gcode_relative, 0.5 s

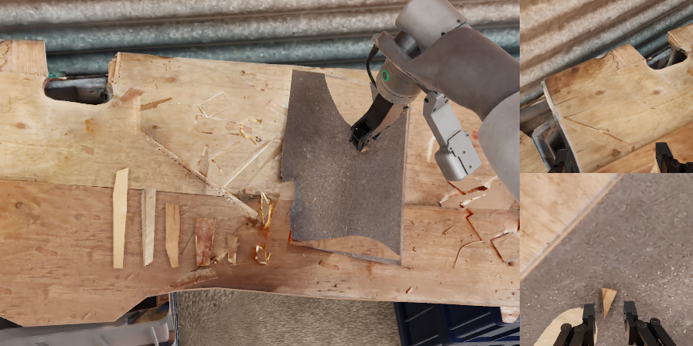R 548 -252 29, -2 5 -100, -61 79 5, 24. L 467 411 197, 74 -36 -57, -43 -90 1, 72. Camera 150 -2 845, 38 -10 -92, -4 -99 10

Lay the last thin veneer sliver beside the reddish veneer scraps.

T1 G91 G1 X-2.9 Y-0.8 Z-10.2 A0.0 B0.0 C0.0 S24.0
